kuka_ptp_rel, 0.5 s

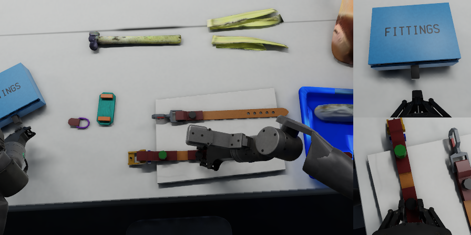R joints 82 48 -108 -98 56 28 28, 408 -69 49, 10 55 -83, 98 -19 -1, 24. L joints -11 43 11 -98 -88 42 62, 502 422 46, 57 29 -76, 46 -89 0, 0. Camera 279 3 850, 28 -2 -96, -6 -100 0

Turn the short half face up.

R: PTP_REL {A1 2.79, A2 -5.03, A3 -2.40, A4 4.87, A5 -5.58, A6 -1.22, A7 8.32}
R: GRIP(39.8)
